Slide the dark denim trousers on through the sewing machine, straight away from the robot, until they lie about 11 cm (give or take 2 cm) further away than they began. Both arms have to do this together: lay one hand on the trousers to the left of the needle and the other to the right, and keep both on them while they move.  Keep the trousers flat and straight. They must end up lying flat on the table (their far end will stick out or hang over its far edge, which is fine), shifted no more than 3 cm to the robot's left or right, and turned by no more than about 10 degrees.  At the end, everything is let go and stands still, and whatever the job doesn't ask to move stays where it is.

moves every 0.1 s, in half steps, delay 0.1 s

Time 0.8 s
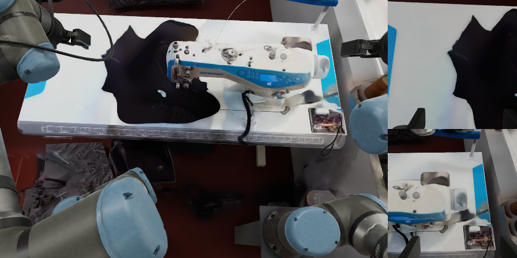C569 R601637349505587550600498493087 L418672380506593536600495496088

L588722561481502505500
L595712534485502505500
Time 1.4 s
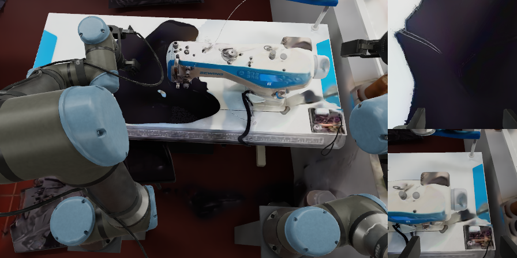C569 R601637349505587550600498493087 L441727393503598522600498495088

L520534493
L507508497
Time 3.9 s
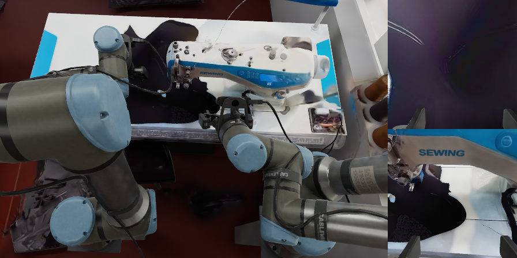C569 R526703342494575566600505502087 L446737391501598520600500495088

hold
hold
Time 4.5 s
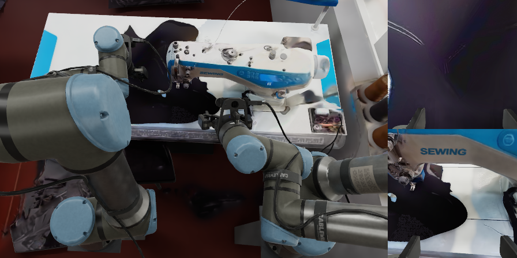C569 R526703342494574567600505503087 L446737391501598520600500495088

R465518524511502498500
R458524531513502498500
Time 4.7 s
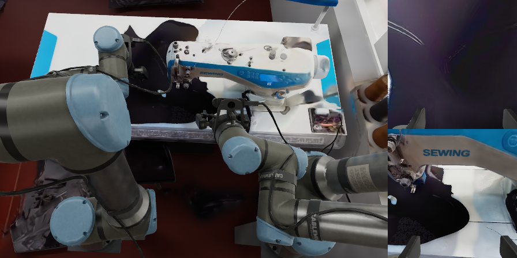C569 R523704343495573569600505502087 L446737391501598520600500495088

R455534534517504497500
R454542538519504497500
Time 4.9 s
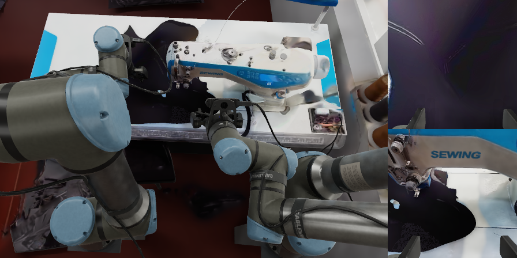C569 R519707346496570572600504501087 L446737391501598520600500495088

R454550538521504496500
R461554537523504496500
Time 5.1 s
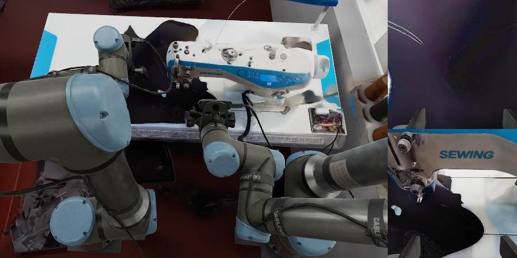C569 R515711350498565576600503500087 L446737391501598520600500495088

R469558535523504496500
R478560531523504498500
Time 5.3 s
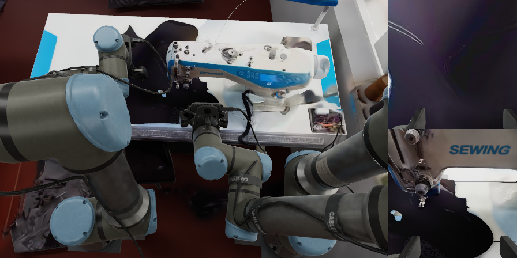C569 R512715353499559581600502499087 L446737391501598520600500495088

R487562528523504496500
R496560524523504498500
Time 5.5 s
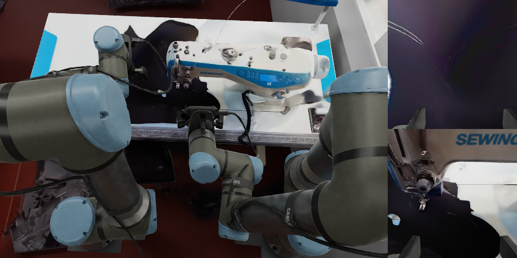C569 R510721356501553585600502498087 L446737391501598520600500495088

R507556520521504498500
R514548515519504497500
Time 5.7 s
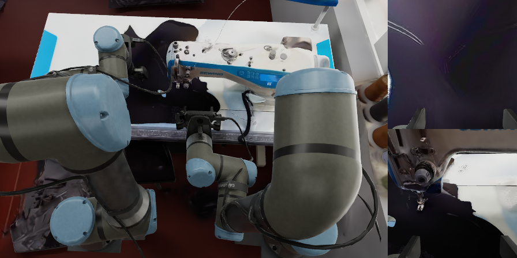C569 R509725358502548588600501497087 L446737391501598520600500495088

R516540511517504497500
R515532509513502498500
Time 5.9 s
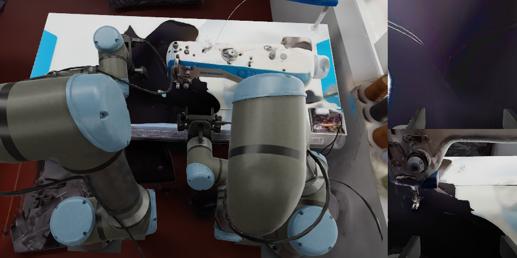C569 R511731359504542591600500496087 L446737391501598520600500495088

R513524506510502500500
R509516504
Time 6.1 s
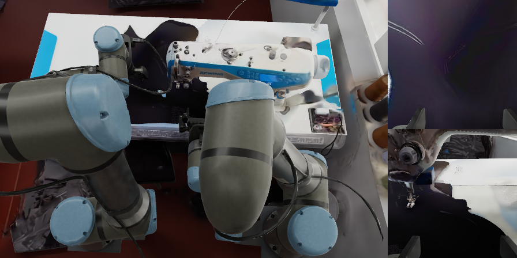C569 R512733360505538592600500495087 L446737391501598520600500495088

R506506501
hold
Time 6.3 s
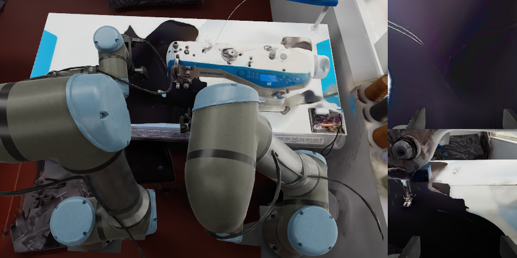C569 R513735361505536593600500494087 L446737391501598520600500495088

hold
hold
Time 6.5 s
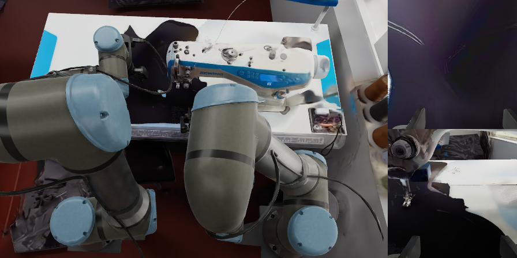C569 R513735361505536593600500494087 L446737391501598520600500495088

hold
R498502500500500500460 L500502500500500500460
R498504500500500500460 L500504500500500500460
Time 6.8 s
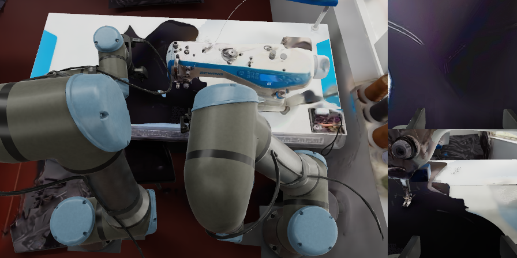C569 R513735361505536593600500494087 L446737391501598520600500495088

R498508500500500500460 L500508500500500500460
R500508500500500500460 L500510500500500500460
